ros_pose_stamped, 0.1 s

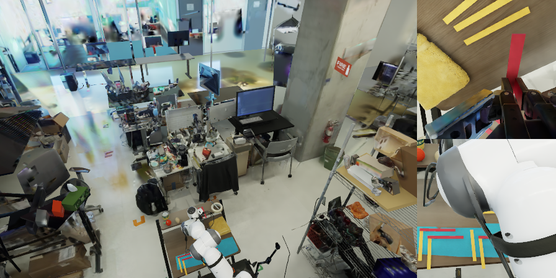R 749 36 159, 26 -20 -94, 53 85 -4, 11. Camera -528 370 2040, 77 -27 -57, -33 -95 0
pose: {position: {x: 0.7486, y: 0.0355, z: 0.1589}, orientation: {x: 0.267, y: 0.949, z: -0.064, w: 0.153}}
gripper: {position: 0.0111}

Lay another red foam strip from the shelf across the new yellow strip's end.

pose: {position: {x: 0.6967, y: 0.0304, z: 0.1638}, orientation: {x: 0.387, y: 0.906, z: -0.069, w: 0.158}}
gripper: {position: 0.0000}
